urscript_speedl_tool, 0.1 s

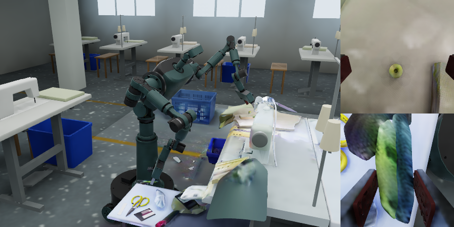R -106 997 1552, -37 93 4, 12 0 99, 31. L 601 709 2127, 54 82 20, 34 0 -94, 85. Base. Head 5 60. Camera 806, 0 34 94, 100 0 0

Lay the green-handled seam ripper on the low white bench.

speedl(in_tool([-0.022, 0.001, 0.056, 0.00, 0.00, 0.00]), a=5) # right
rq_move(198) # right
speedl(in_tool([0.000, 0.000, 0.000, 0.00, 0.00, 0.00]), a=5) # left
rq_move(0) # left
set_base([0.000, 0.000, 0.00])
set_head([0.00, 0.00])
